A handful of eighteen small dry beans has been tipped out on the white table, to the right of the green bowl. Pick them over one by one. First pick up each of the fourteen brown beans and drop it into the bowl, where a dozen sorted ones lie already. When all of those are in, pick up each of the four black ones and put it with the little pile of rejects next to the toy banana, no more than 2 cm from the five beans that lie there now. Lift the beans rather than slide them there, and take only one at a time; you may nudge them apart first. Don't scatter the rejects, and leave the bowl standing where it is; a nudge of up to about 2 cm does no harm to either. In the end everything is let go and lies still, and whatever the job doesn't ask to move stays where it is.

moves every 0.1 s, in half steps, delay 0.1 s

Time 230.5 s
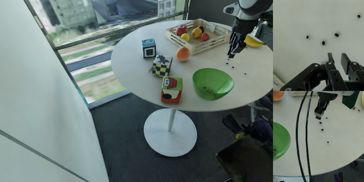C547 R603603394502600500479501402022e618459309

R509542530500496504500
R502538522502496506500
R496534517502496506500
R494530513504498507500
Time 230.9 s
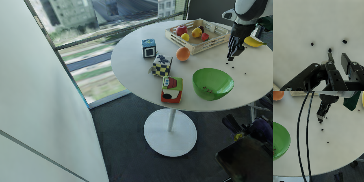C547 R606609397503600498479499402022e617463314

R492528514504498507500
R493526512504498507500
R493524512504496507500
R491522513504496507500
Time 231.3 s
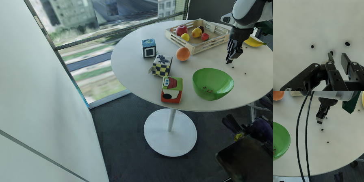C547 R606613397503600498479499402022e616465316

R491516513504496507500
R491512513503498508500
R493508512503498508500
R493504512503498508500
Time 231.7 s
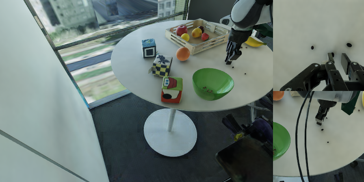C547 R606615397503600499479499402022e616467318

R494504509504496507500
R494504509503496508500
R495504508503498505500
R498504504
